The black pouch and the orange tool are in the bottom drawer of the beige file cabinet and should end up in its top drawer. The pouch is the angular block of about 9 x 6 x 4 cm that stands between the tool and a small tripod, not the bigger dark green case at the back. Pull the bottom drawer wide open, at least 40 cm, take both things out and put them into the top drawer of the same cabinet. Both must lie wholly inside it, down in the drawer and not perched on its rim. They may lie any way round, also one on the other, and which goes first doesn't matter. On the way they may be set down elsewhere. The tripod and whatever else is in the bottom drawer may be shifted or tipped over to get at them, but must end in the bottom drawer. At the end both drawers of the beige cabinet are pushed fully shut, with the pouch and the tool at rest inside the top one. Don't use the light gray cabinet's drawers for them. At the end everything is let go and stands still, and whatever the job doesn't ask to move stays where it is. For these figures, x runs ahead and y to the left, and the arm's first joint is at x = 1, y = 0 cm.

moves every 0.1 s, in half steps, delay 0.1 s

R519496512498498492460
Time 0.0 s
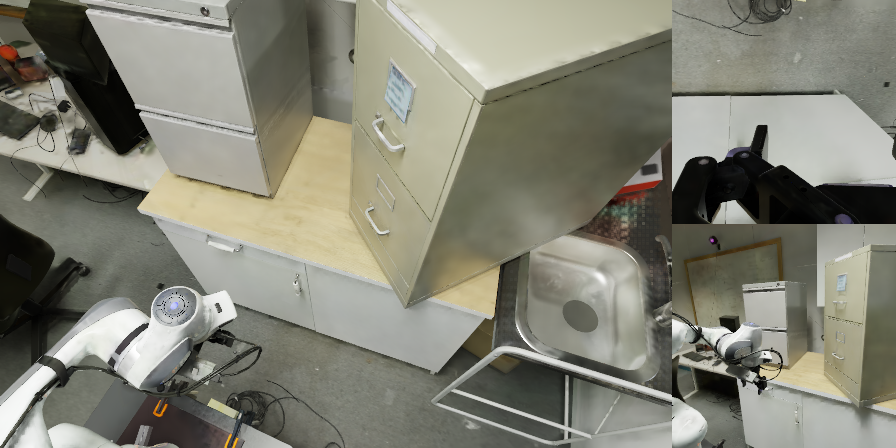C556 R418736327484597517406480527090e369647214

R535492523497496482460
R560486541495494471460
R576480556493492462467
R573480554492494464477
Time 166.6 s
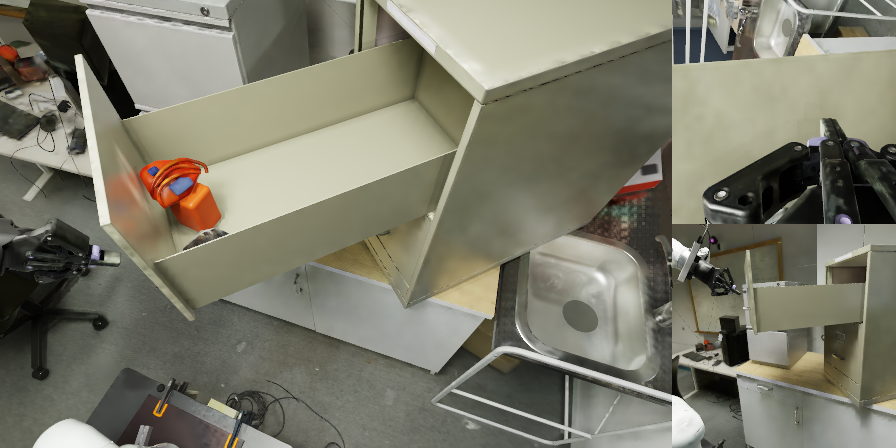C556 R422620318580557518444582487000e352654213

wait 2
R516500505
R530500512
R538500515
R540502516
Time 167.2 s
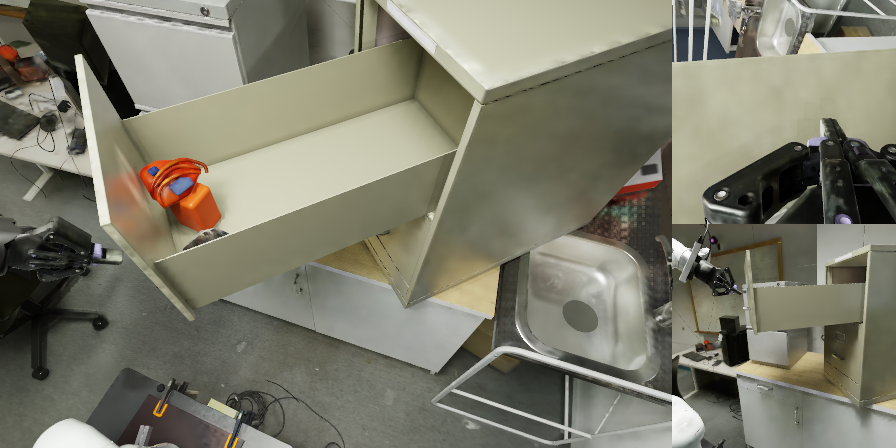C556 R425620320581557518445582488000e352653214

R535502515
R532500513500498500500
R529500511
R527500510
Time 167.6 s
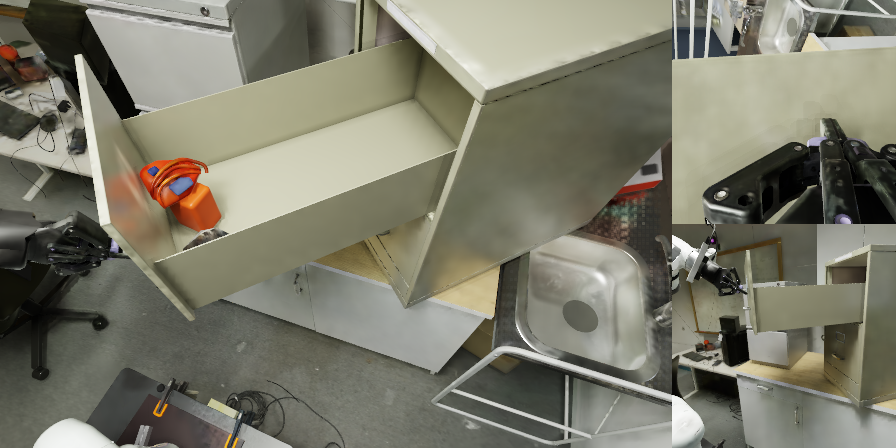C556 R429620322581556518445583488000e353652215

R532500513
R540500516
R559500526500496500500
R580500535
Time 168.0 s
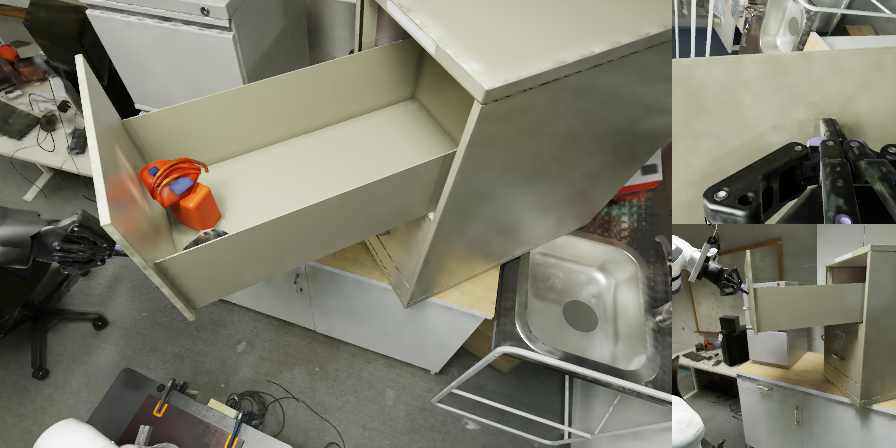C556 R430620322581556518445583488000e354651215

R603500547
R619500552499496497500
R603500547
R606500546
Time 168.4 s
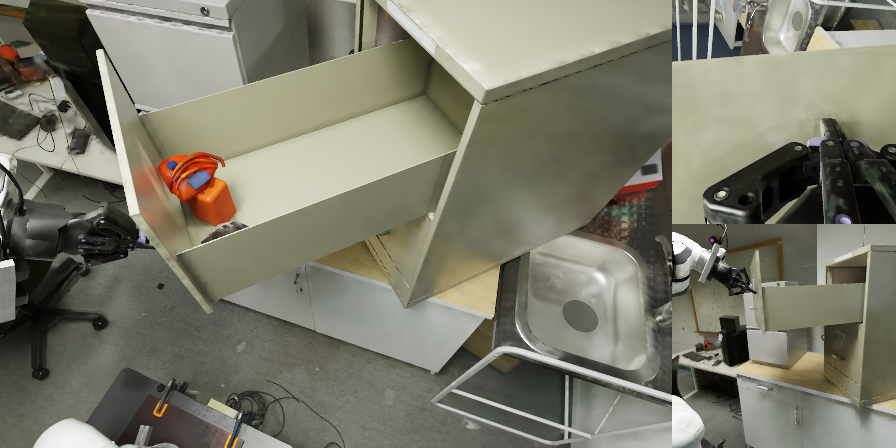C556 R441620327581555520446583489000e357649218

R606500546497496498500
R585500538
R592500542496496500500
R600500545496496500500
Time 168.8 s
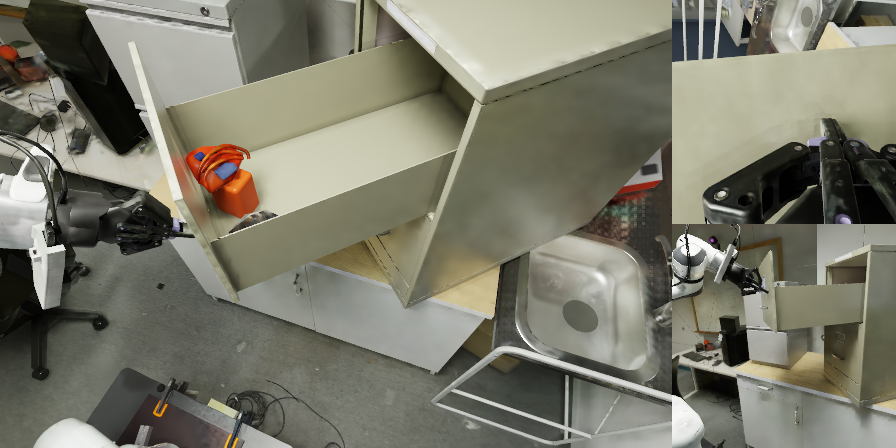C556 R450620331581554521447584489000e359646221

R587500539496496500500
R598500544496496500500
R605500548494496498500
R590500541496498500500
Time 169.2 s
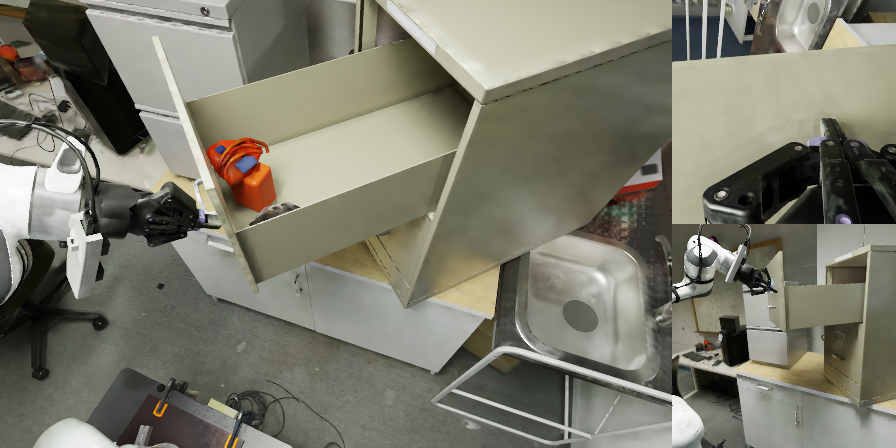C556 R458620335582553522448585489000e362644225

R600498545
R606498549496498500500
R590498541496496500500
R600498545494496498500
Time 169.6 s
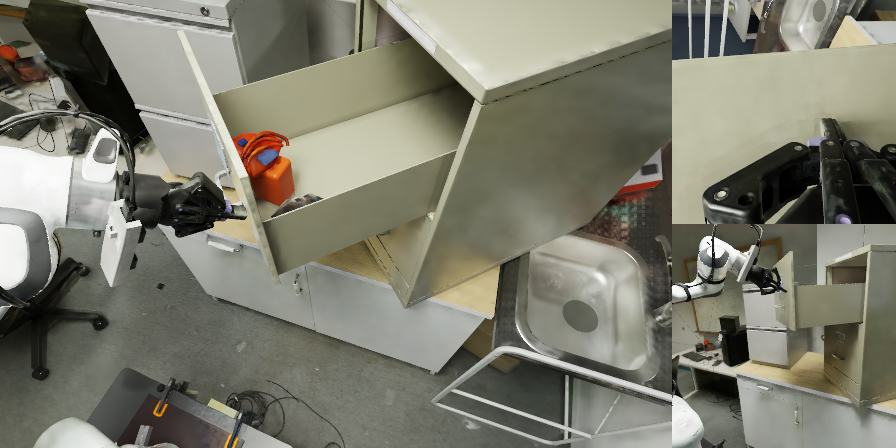C556 R469620340582553523449585488000e366641230

R606498549494496498500
R590498541
R599498546
R606498549497498498500
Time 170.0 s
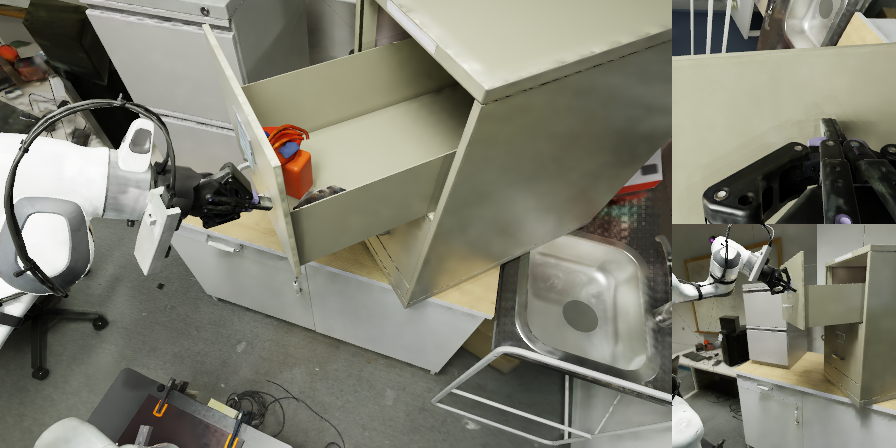C556 R478620344582552523449585488000e371639235

R590498541
R599498546
R606498549497496498500
R592498542497496498500
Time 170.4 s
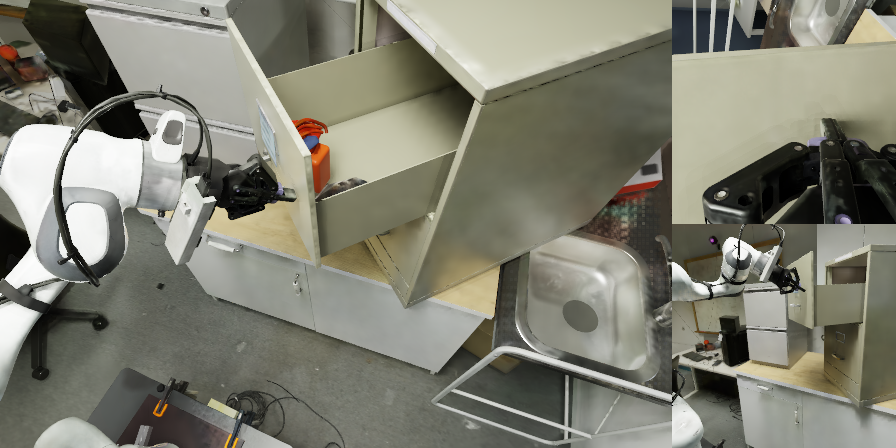C556 R486620348582552524450585488000e374637240

R600498548497496498500
R606498549
R589498543
R599498546497496498500
